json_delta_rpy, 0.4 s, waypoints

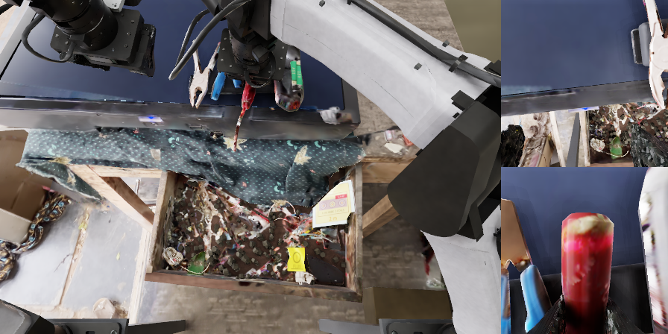R 439 1 145, 44 -1 -90, -15 -99 -6, 24. L 386 192 217, 29 -4 -96, -17 -98 -1, 70. Camera 49 5 557, 44 0 -90, 0 -100 0

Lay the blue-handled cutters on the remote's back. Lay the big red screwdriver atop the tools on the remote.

{"right": {"position": {"x": 2.9, "y": -2.4, "z": 7.0}, "rotation": {"roll": 1.6, "pitch": -0.6, "yaw": -0.5}, "grip": 0.00}, "left": {"position": {"x": 0.1, "y": 0.0, "z": 0.0}}}
